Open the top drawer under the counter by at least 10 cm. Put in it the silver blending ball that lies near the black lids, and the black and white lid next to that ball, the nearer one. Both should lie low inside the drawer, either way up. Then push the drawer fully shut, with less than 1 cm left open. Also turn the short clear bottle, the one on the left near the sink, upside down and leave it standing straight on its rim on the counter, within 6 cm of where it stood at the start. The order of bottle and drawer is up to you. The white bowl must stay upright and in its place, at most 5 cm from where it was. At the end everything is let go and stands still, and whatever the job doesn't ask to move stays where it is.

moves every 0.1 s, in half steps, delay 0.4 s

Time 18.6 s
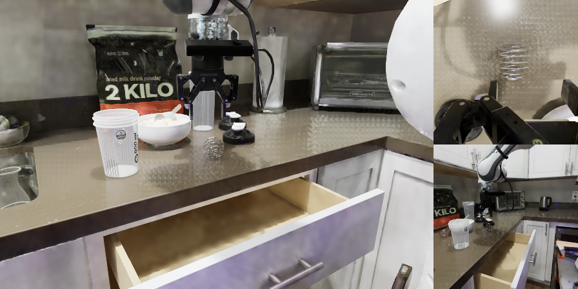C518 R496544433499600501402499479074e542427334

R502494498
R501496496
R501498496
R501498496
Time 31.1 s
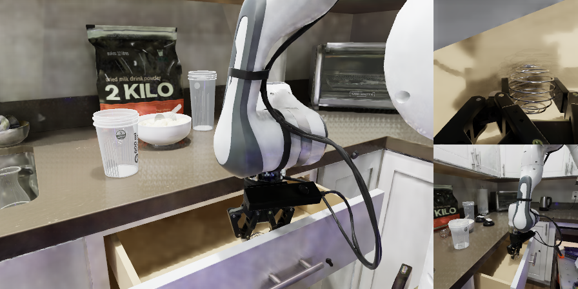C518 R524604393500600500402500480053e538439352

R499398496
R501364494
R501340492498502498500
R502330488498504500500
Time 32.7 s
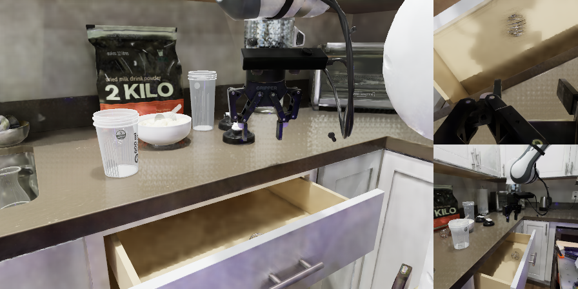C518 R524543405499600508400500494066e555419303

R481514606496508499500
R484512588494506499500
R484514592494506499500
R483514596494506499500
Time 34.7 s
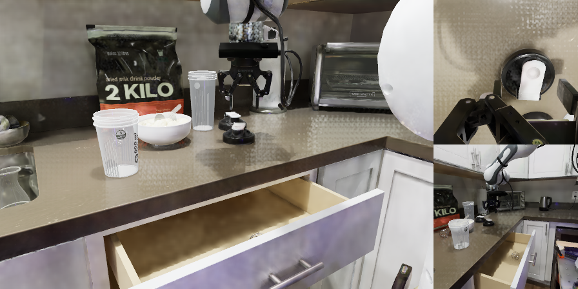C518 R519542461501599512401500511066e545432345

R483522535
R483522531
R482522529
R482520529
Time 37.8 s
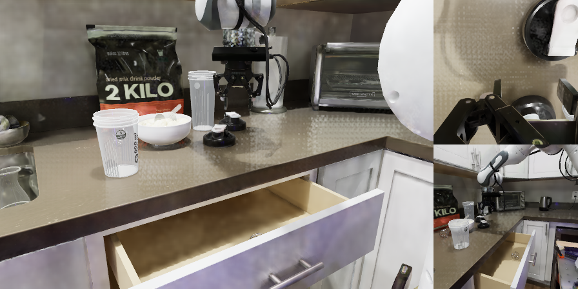C518 R515545473501599510401500512066e541442356

R479532495502508500500
R492530501504508499500
R495536509504508499500
R496540513506506499500
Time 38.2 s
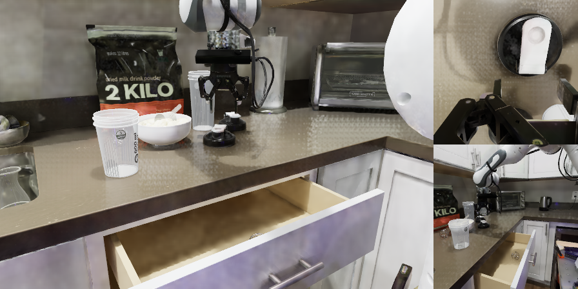C518 R505546469501600509401500512066e538442355

R496542515506506499500
R495536517506506499500
R495532517506506499500
R495530517506506499500
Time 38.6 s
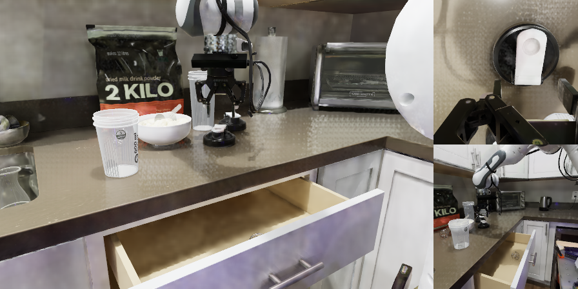C518 R504550467501600508401500513066e537442355

R497530517506506499500
R497532517506506499500
R497534517506506499500
R497530517506506499500
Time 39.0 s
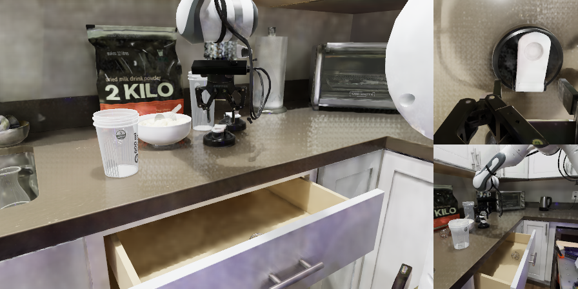C518 R504553467501600508401500513066e537443356

R497524517506506499500
R497516517506506499500
R497512517506506499500
R497512517506506499500
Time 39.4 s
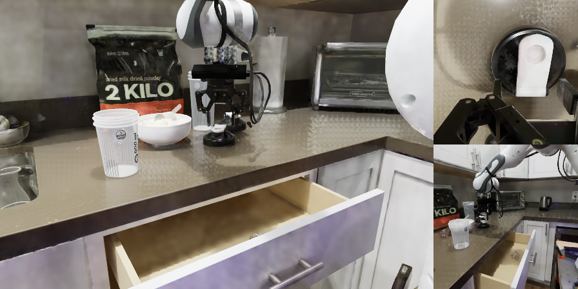C518 R504556467501600508401500513066e537444357

R496512515504504499500
R498510511
R499506508
R499500506
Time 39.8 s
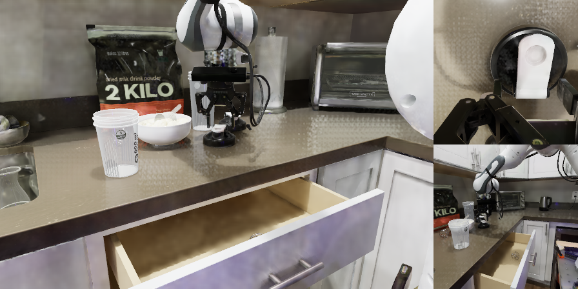C518 R504557467501600509401499515066e537444357

R499496504
R497496505
R498496502
hold
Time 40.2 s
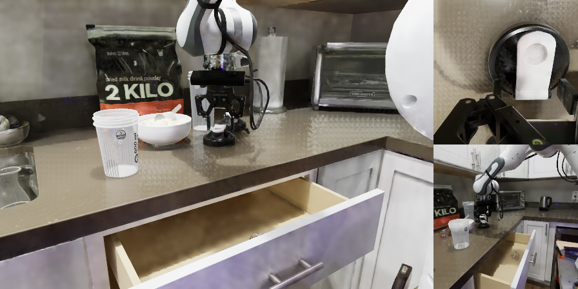C518 R504559468501599510401500516066e536445358

hold
hold
hold
hold
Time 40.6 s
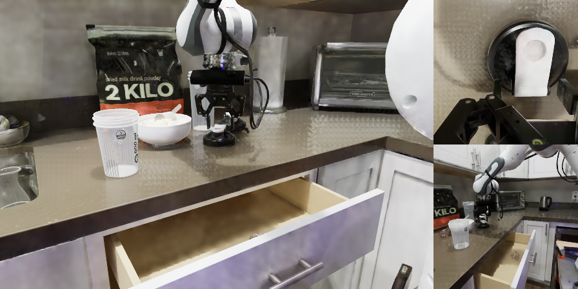C518 R503558469501599511401500516066e536445358

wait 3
R502500498500500500460
R502500500500500500460
R502500500500500500460
R502500500500500500460
R500502498500500500460
R499502496500500500460
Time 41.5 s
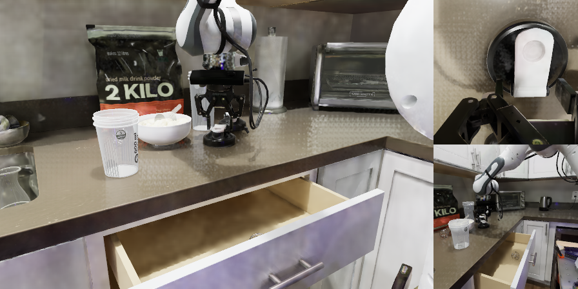C518 R503558469501599510401500516057e536445358

R499502496500500500460
R499502496
R499502496
R499502496
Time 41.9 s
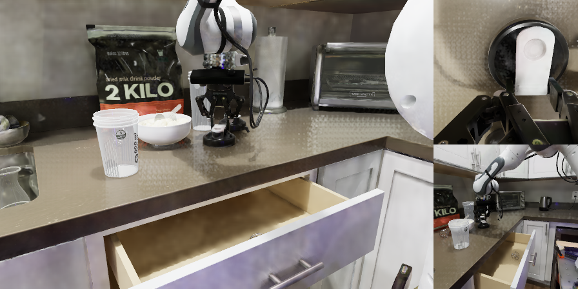C518 R504558469501599510401500516042e536445358

R499502496
R501472496
R501442494
R523418468500492500490
R547396442500482500490
R564414421500476500490
R576440405500472500490
R577466397500472500490
R559480416500476502490
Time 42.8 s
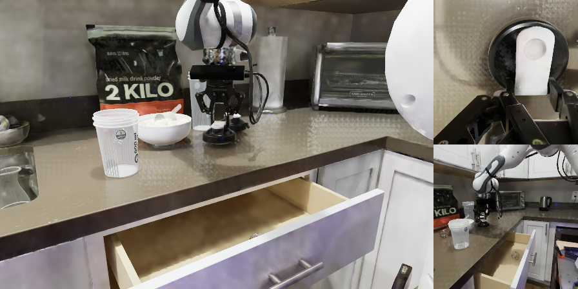C518 R504554469501599510401500515042e537443356

R554484420502476502490
R554484422505476503490
R560484417505474503490
R550482431505478505490
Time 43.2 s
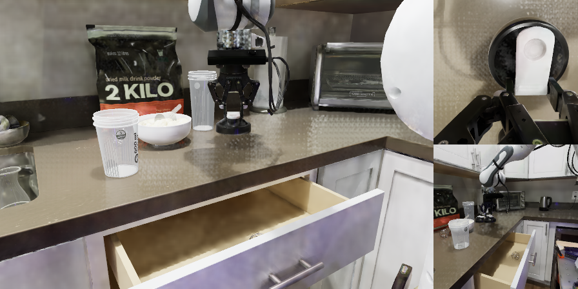C518 R514546458502600509400501504042e542434347

R551478429505478505490
R551478429507478507490
R556478422507476507490
R548480435507480507490
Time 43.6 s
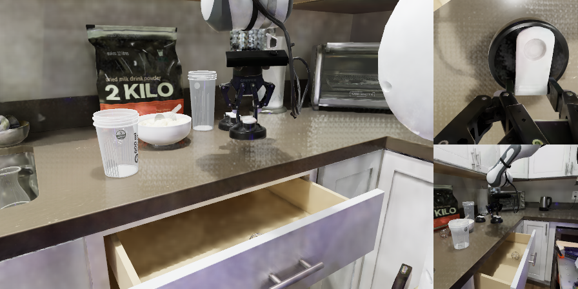C518 R522547448502600508400502494042e546429339

R550478433507480505490
R554478431507478505490
R559478426507476507490
R551478439507480507490
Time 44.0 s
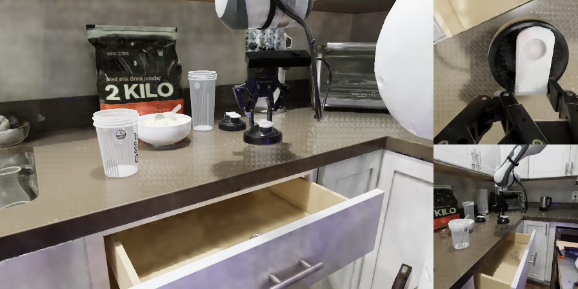C518 R529547438501600507401502484042e549425331

R553486437507478507490
R553494437507474507490
R553500437507474507490
R546522448507482507490
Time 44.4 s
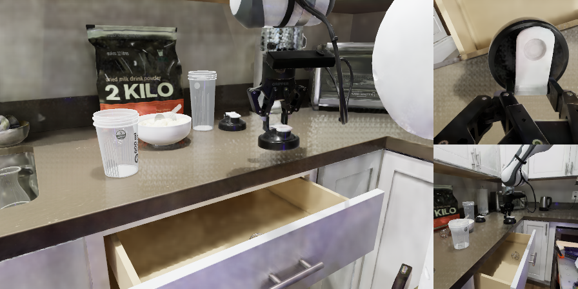C518 R537547428500600507403502474042e552422323

R538542457509488505490
R522562476509494505490
R513576490509496505490
R509586505507498505490
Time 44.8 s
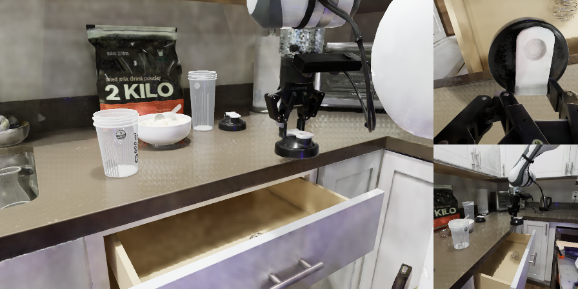C518 R545549418498600506407500463042e554420316

R506592513507498503490
R507596517505498503490
R503596520505498503490
R501596520507498503490
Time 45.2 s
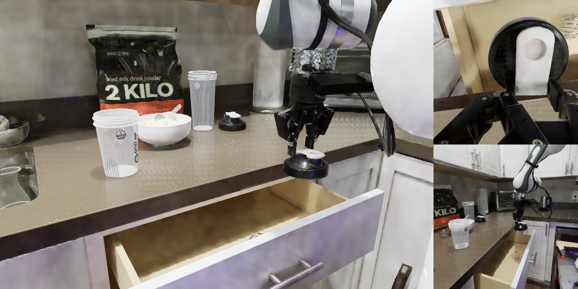C518 R547558413497600507408500461042e555420318

R502596522506498501490
R504594526506498501490
R508586527
R511568533
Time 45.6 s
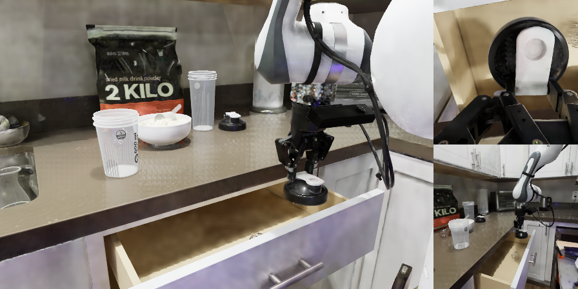C518 R548573412496600507408499461042e553424329

R513556532
R513544532506500499490
R513536532506500499490
R513530530506500499490
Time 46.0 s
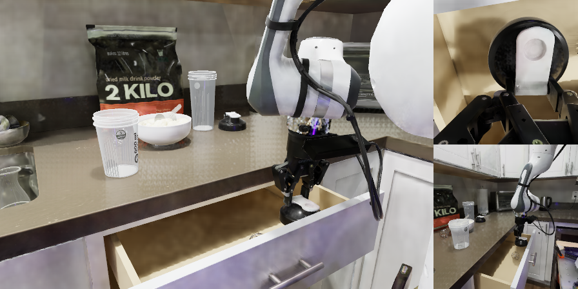C518 R546588410495600507408499460042e551430343

R513518530506500499490
R513516528508498501490
R513514528508498501490
R514514526508500501490
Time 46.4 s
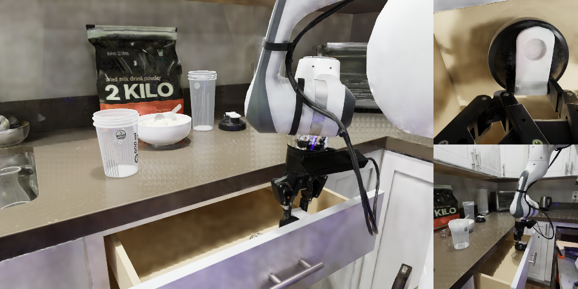C518 R546594411496600506408499460042e551434349

R516516526506500499490
R516516526506500499490
R514512526506500499490
R514506526506500499490
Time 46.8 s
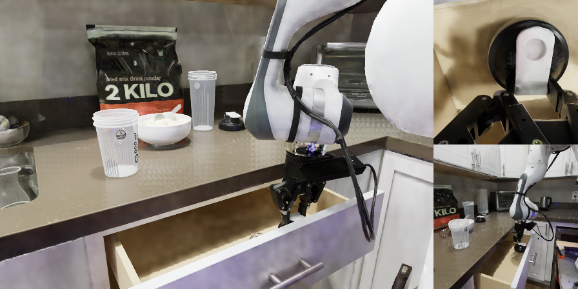C518 R546598411495600507408498460042e551437352

R514500524506500499490
R514498524508500499490
R514496524506498499490
R514496524506498499490
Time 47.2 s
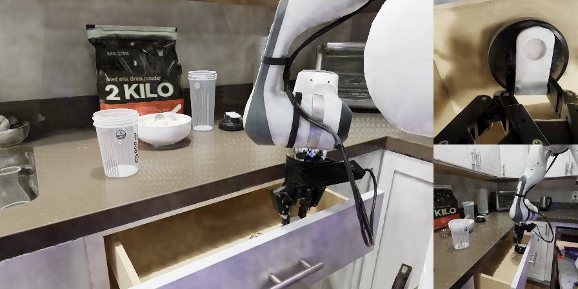C518 R546600411495600507408498460042e551439354

R513498520
R510498515
R507500507
hold
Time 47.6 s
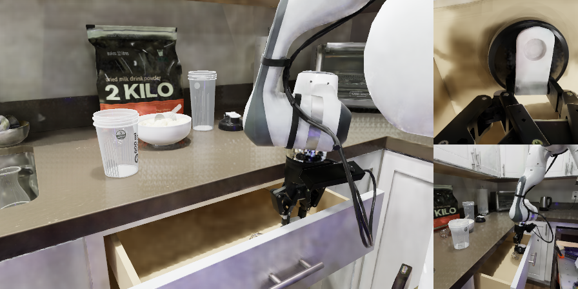C518 R546600412495600508408499460042e551439355

hold
hold
hold
R500498498500500500518
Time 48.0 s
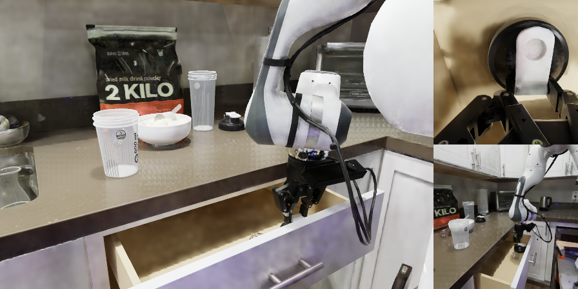C518 R548600415495599509409500460042e552440356

R500498498500500500518
R500498498500500500518
R500498498500500500512
R502470498
R501440496
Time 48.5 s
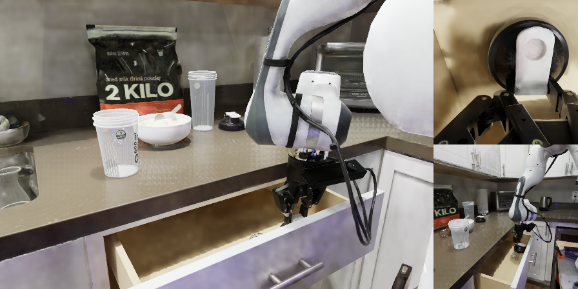C518 R548600415495599509409500460045e552440356

R506394487492502503500
R507356470485504508500
R515336443476506514460
R513368441482506511460
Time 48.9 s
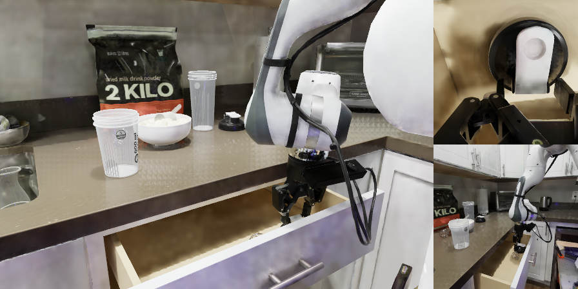C518 R548599416496599510408500460060e552438353

R522374422478506512460
R529416404478506512460
R537442391476506512463
R544460385476506512473
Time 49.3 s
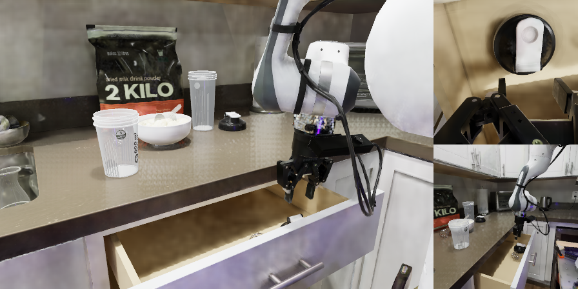C518 R550584415491600504408493461052e553430343

R533472405481504509483
R529480406483504509493
R529484404483504509500
R533486393482504511500
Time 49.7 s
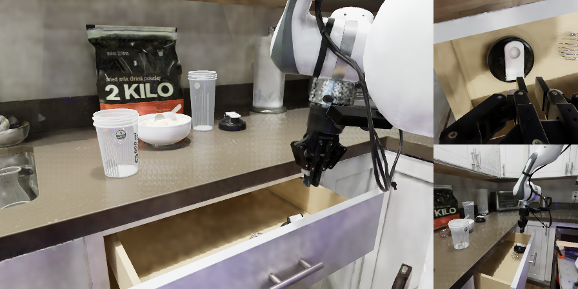C518 R554572405484599495408483466012e556423329

R529486414485502508500
R527496417490502512500
R525508417490502514500
R517528430505502517500
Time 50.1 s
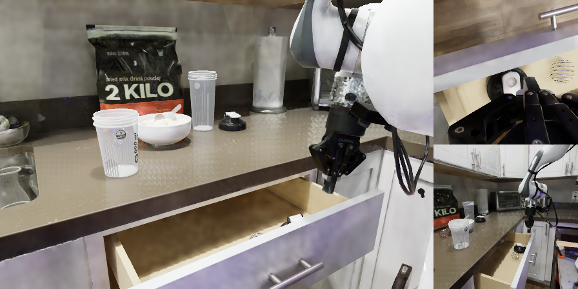C518 R559571394480597487408476469000e558422323

R511540445518502521500
R505550469526502522500
R505560479527500518500
R504564489527500516500
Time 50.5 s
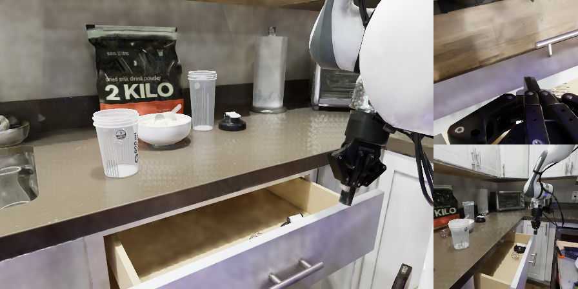C518 R563572384474595482409470472000e559421321

R505566493525500514500
R504564499525498514500
R501560508525498514500
R492546528522498513500
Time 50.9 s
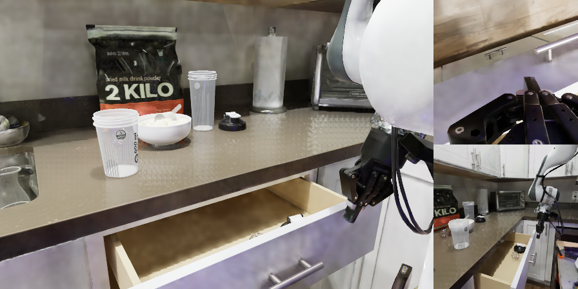C518 R563579380462592495413463468000e561422323

R484534541518498511500
R474518553514498512500
R466510556512498512500
R465504558512500512500
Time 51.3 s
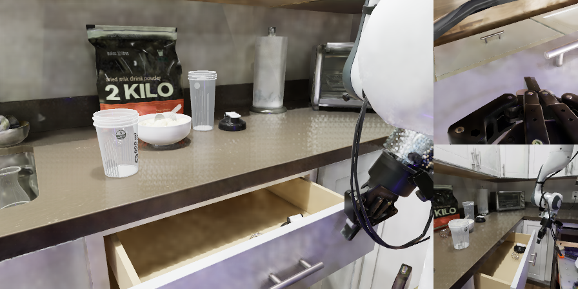C518 R563588379455589509416461463000e562425333

R463502561514500512500
R452498579517500516500
R443496596521500517500
R444496592519500517500
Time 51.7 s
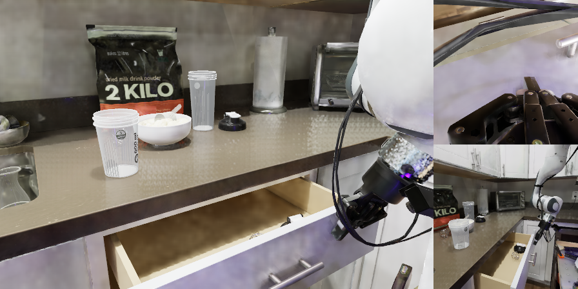C518 R560590385453587514417461460000e562428339

R439496599521500519500
R438494603521500519500
R443494596521500519500
R441494597521500519500
